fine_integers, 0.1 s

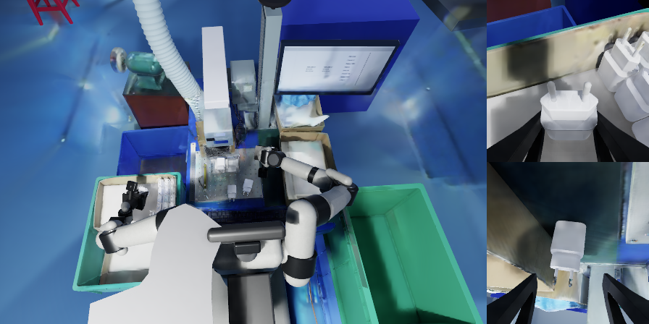R 518 -153 79, 54 -31 -78, 33 93 -14, 56. L 407 475 -35, 77 -27 -57, -34 -94 0, 40. Camera -178 18 1226, 50 -3 -87, -7 -100 0
51788,-15295,7858,3642,24725,-3193,5592,40671,47464,-3517,26186,-4551,13653,4027

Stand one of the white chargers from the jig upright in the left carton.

51966,-15428,7602,3637,24745,-3175,5558,40740,47370,-3885,26124,-4552,13640,3436
